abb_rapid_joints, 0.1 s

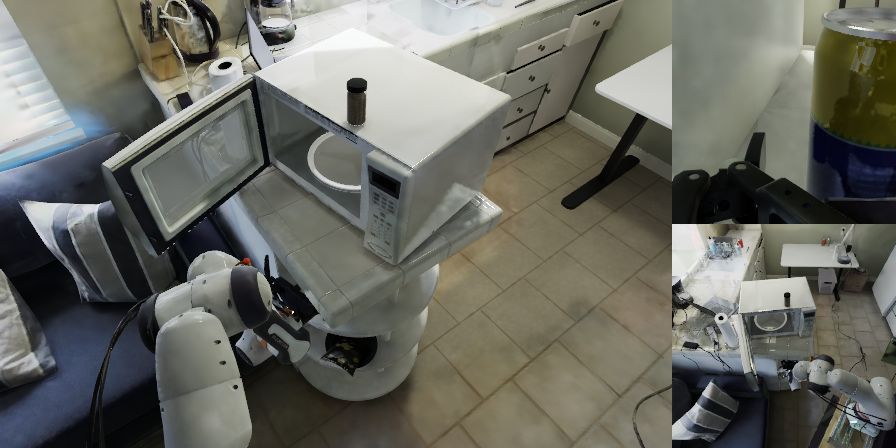R joints 16 67 -13 -101 -123 117 -4, 669 -139 -251, 71 -69 -17, -70 -72 0, 87. Camera -57 -133 864, 66 -2 -75, -3 -100 -1
MoveAbsJ [16.4,67.4,-13.2,-101.3,-122.8,116.5,-4.2], vmax, fine, tool0;
g_MoveTo 87.4;

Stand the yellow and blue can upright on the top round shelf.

MoveAbsJ [16.7,66.8,-13.2,-102.2,-122.8,116.5,-4.5], vmax, fine, tool0;
g_MoveTo 87.1;
